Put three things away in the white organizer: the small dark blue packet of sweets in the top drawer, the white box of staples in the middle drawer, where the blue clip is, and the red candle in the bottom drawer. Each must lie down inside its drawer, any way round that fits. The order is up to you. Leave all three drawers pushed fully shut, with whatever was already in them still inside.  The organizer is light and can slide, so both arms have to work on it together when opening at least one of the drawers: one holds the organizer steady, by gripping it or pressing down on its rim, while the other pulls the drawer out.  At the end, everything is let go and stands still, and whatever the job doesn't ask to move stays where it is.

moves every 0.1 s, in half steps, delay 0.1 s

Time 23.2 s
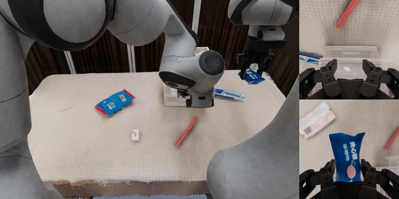C541 R598613407499598483400500506048e563505312 L541634406503582557400502503054e464513321

L481496457502502504507
L481496470502502504507
L483496476502502504507
L484496482502502502507
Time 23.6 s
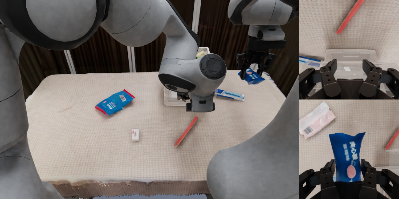C541 R598613407499598483400500506048e563505312 L540634401503582557400501503054e463512319

L484496484502502502507
L486496484502502502507
L486496484502502502507
L486496486502500502507
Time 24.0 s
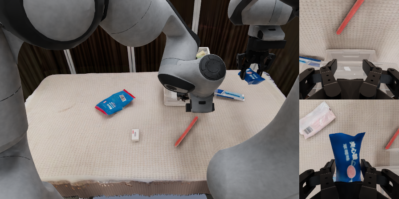C541 R598613407499598483400500506048e563505312 L540634401503582557400501503054e463512318

L489496491500500502507
L493498495500500502507
L496500502500500500507
L495502505500498500507
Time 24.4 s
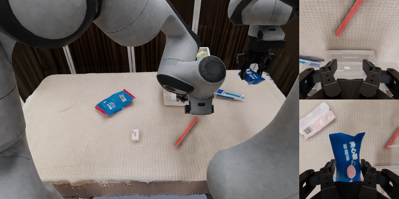C541 R598613407499598483400500506048e563505312 L539633399503582557400500504054e461511317

L497504506500498500507
L497504506500498500507
L497504506500498500507
L497504506500498500507
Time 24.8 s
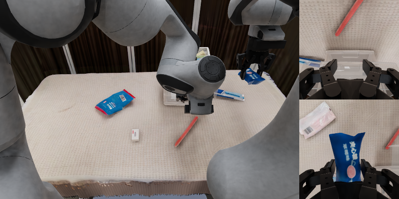C541 R598613407499598483400500506048e563505312 L539633399503582557400500505054e461510317

L497504506500498500507
L500504504500498500507
L500504502500498500507
L502504502498500500507
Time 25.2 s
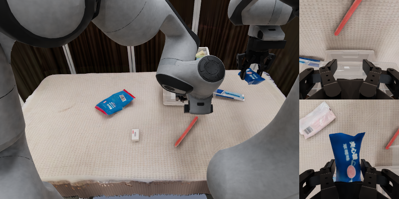C541 R598613407499598483400500506048e563505312 L538633399502582558400500504054e461510317

L502504500498500500507
L502504500498500500507
L504504500498500500507
L504504500498500500507
L504504500498500500496
L504504500
L504504500
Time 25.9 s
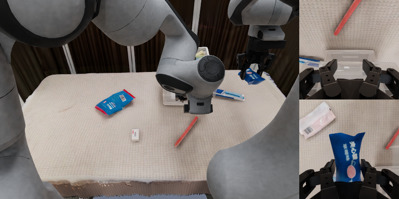C541 R598613407499598483400500506048e563505312 L538633399502582558400500504052e461510317

L504504500
L506504497
L506504497
L506504497
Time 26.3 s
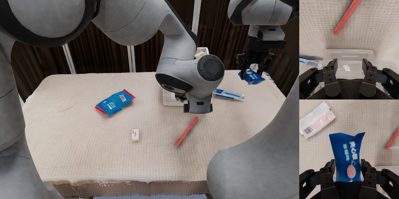C541 R598613407499598483400500506048e563505312 L538633400502582557400500503050e461510317

L506504497
L506504497
L504504498
L503502490
L502502482
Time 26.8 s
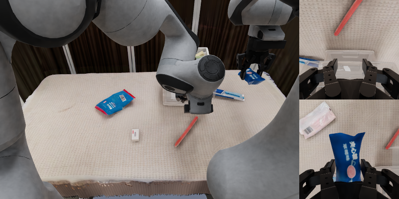C541 R598613407499598483400500506048e563505312 L538633399502582557400500503050e461511317

L502500470
L501500458
R480500502 L498500453
R459500503 L493498455
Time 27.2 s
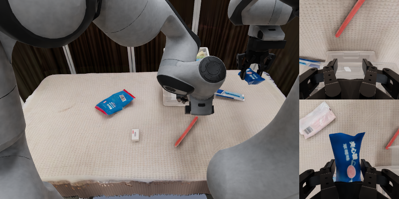C541 R598613407499598483400500506048e562505312 L539634397503582557400500504050e461511317

R411498505498498502490 L472492462
R366498506 L453484472
R333498502496498502490 L414474480
R315494496496498503490 L383464482504496498500
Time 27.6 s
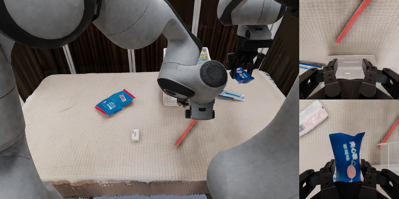C541 R586614410500598482400501505048e560505313 L538636394502583555400499506050e460510316

R322492491496500503490 L361456483504496497500
R334488488495500505490 L351454482505498495500
R365486484495502507490 L350454478505498495500
R389486485495502507490 L354456474503500494500
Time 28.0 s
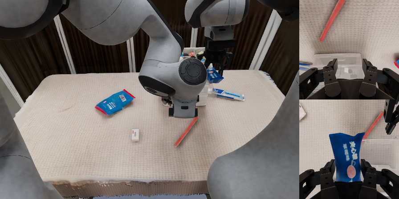C541 R559614412503598481400504503048e556505313 L522633395501583556400498504050e452506312

R421486487497504510490 L370462472503500494500
R443486489497504510490 L386466472
R467486490497504510490 L415472474
R479488489497504510490 L437478474
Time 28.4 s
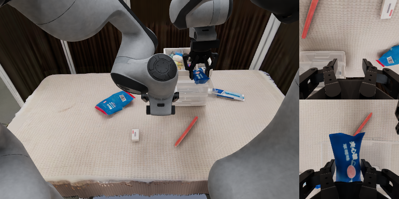C541 R548614411504598480400504502048e553505313 L506629394501583556400499503050e442502307

R485488488497504510490 L460484477
R485488488497504510490 L474488481
R485488488497504510490 L480490481
R485488488497504510490 L482490484
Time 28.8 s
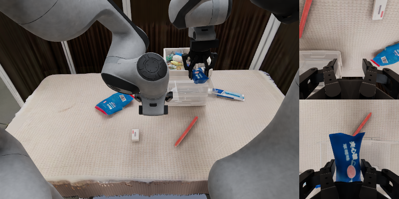C541 R547614412504598481400504502048e553505313 L501628393501583556400500502050e438501304

R489490491497502508490 L482490486
R495490491 L484488486
R499492494 L487490490
R500496496 L493492493
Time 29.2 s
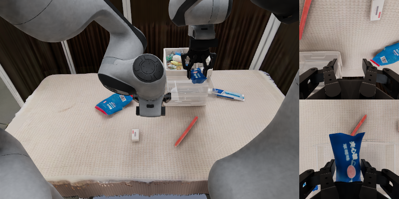C541 R545613411500598479400501505048e553505313 L499628392502582557400499504050e436501302

L498496498
hold
R500504498 L504504502
R500504498 L503506504
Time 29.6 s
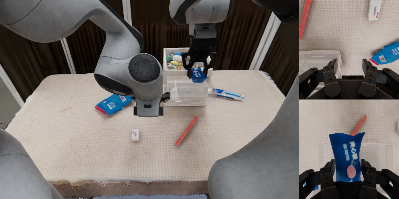C541 R545612410499598479400500504048e553504312 L498626391503582557400500505050e434501300

R500504498 L503506504
R500504498 L503506504
R500504498 L503506504
L503506504
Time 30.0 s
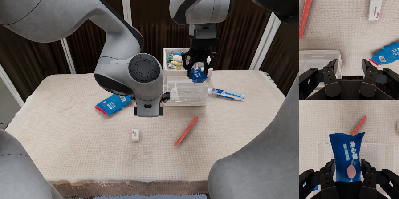C541 R545612410499598479400500504048e553504312 L498626391503582557400501504050e434501300

L503506504
L503506504
L503504504
L503504504
L503502504
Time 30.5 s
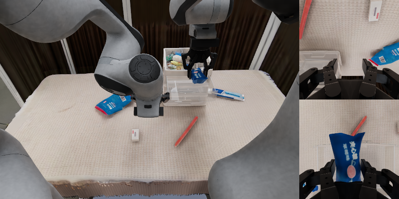C541 R545612410499598479400500504048e553504312 L498626391503582557400500504050e434501300

L503500504
hold
hold
hold
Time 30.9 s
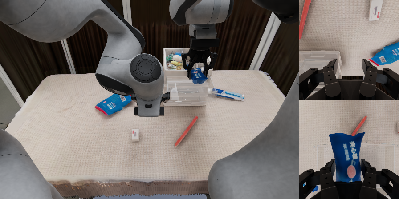C541 R545612410499598479400500504048e553504312 L498627391502582557400500504050e435501301

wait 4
R492510497494500499490
R484522496486500500490
R475536493478500501490
R466546496470502500490
R471548511472502501490
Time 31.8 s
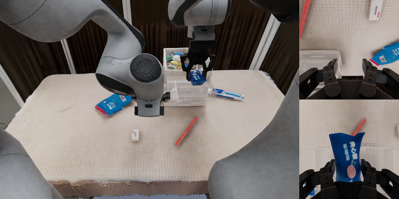C541 R544615408499597474400500503048e553505314 L498627391502582557400500504050e435501301

R475544523478502499490
R484540536486504500490
R489534539490504499490
R493528541492506499490
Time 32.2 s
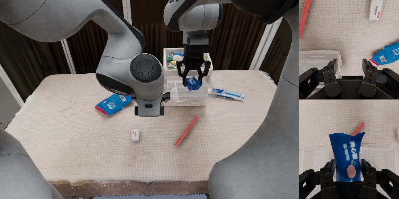C541 R541621408499594467400500502048e552508322 L498627391503582557400500504050e435501301

R495526542494504499490
R495526540502504498490
R498526536508504499490
R498524532516504498490
